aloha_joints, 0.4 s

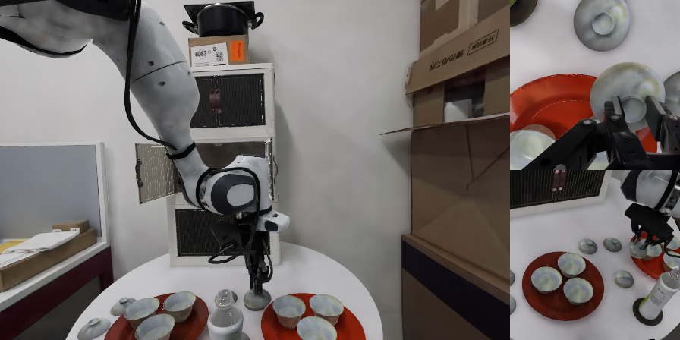R joints -5 26 -13 -126 12 152 21, 534 -168 117, 2 0 -100, 74 68 1, 26. Camera 25 -382 459, 92 37 -6, 37 -93 -4
[-0.081, 0.452, -0.220, -2.199, 0.216, 2.653, 0.361, 0.30]

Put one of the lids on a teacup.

[-0.194, 0.464, -0.209, -2.139, 0.178, 2.585, 0.082, 0.00]
